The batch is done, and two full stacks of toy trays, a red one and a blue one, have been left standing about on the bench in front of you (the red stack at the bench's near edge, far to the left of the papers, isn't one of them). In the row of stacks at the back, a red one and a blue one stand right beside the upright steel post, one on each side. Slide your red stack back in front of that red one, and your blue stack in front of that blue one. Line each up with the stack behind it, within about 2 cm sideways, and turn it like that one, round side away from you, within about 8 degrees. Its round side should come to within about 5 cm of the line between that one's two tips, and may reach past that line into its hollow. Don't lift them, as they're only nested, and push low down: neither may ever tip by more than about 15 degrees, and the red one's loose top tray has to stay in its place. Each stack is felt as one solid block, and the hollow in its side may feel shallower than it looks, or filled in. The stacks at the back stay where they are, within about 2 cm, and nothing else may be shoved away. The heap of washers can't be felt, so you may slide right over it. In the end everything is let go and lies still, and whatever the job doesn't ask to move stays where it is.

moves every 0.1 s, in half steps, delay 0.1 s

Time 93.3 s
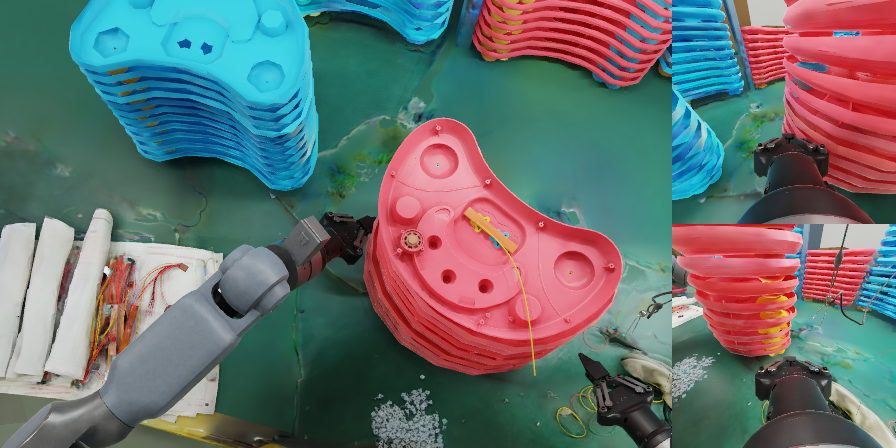C571 R597767289466556575591499542000e596707147 L520768344565558550560502420000e406730245

R508502582500470500500 L559498472496518495500e502486539
R510502578499472498500 L558498470496516495500e501482540
R509502541500478500500 L561500468496520495500
R508498507501484502500 L567500466496524495500
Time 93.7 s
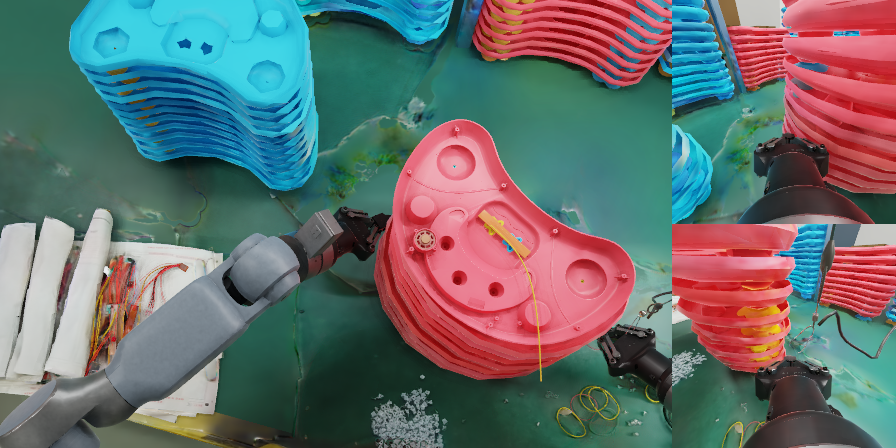C571 R598767304450556566579499561000e607709169 L527768345568558545554502416000e407727252

R503508475497484500500 L571500461495530496500
R492504466499478498500 L572500459495534496500
R472504454500474500500 L560500454495536496500e506468556
R454506444500474503500 L546502452495538496500e500464553
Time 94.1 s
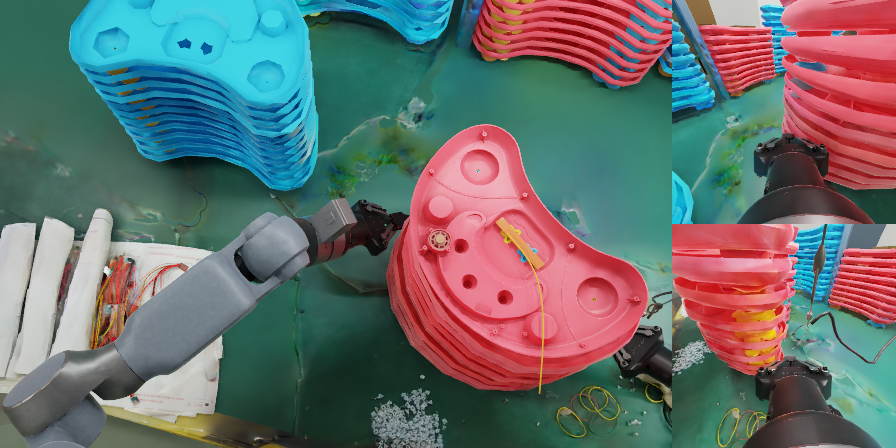C571 R599767300442556559570497571000e610707173 L535768344575558533539502408000e409723261

R452508434497478502500 L526504455496532498500
R446504430497480502500 L515504458496524498500
R444504427497484502500 L509504460496520498500
R444504427498486504500 L506504465497516500500
